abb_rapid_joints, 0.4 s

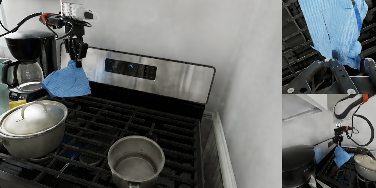R joints -5 22 -1 -85 -2 106 11, 660 -77 247, -5 -1 -100, 27 96 -2, 33. Camera 124 -605 474, 83 35 -43, 43 -90 10
MoveAbsJ [-5.1,22.2,-1.1,-85.5,-1.6,105.7,10.5], vmax, fine, tool0;
g_MoveTo 33.4;

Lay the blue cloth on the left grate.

MoveAbsJ [-4.6,27.4,-0.7,-86.8,-0.7,114.8,12.6], vmax, fine, tool0;
g_MoveTo 0.0;
